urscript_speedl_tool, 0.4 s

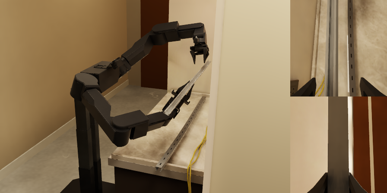R 226 507 1565, 60 -72 36, -80 -52 30, 24. L 316 468 1876, -7 76 -64, -93 19 33, 54. Base. Camera 805, 0 34 94, 100 0 0

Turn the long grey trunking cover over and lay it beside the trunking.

speedl(in_tool([0.000, -0.028, -0.007, 0.65, -0.02, 0.42]), a=5) # right
rq_move(255) # right
speedl(in_tool([0.000, 0.000, 0.000, 0.00, 0.00, 0.00]), a=5) # left
rq_move(115) # left
set_base([0.000, 0.000, 0.000])
